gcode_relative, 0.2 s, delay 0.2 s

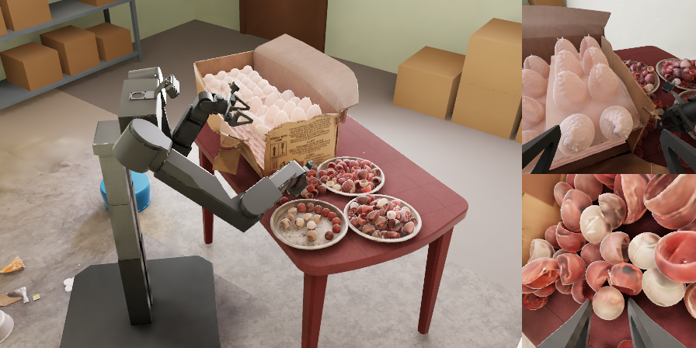R 499 68 26, 5 55 -83, 60 -68 -42, 36. L 360 240 264, 93 1 -37, 0 -100 -1, 99. Camera 172 -1542 1217, 11 82 -56, 99 -13 0

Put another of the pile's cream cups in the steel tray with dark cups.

T1 G91 G1 X-1.0 Y1.0 Z-0.7 A0.2 B0.0 C0.1 S22.8
